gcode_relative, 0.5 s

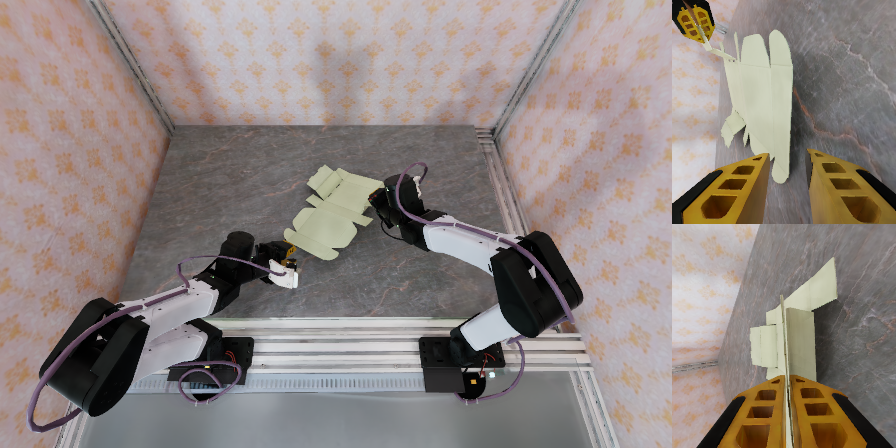R 384 -111 117, 75 28 -60, -40 -53 -74, 1. L 234 116 69, 51 -67 -54, -65 11 -75, 26. Camera -111 2 851, 49 0 -87, 0 -100 0

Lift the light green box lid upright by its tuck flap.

T1 G91 G1 X0.0 Y0.0 Z0.0 A0.0 B0.0 C0.0 S0.0
T2 G91 G1 X-0.3 Y-0.4 Z0.3 A0.1 B0.2 C-0.2 S27.5
